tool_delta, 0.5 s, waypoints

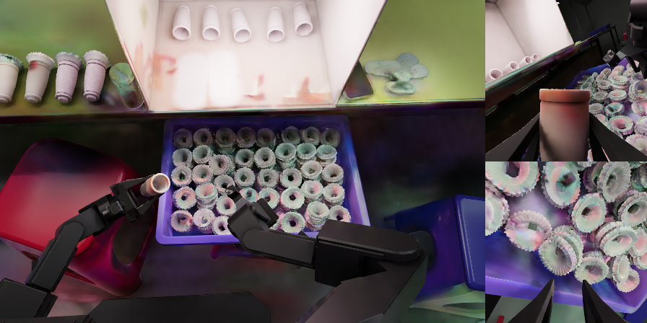R 80 894 245, 31 91 26, 73 -40 54, 30. L -196 810 308, 86 -12 49, 49 42 -76, 47. Camera 750, 3 91 42, 100 -3 0

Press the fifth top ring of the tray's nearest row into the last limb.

R502498501501500500501 L500500500500499500455
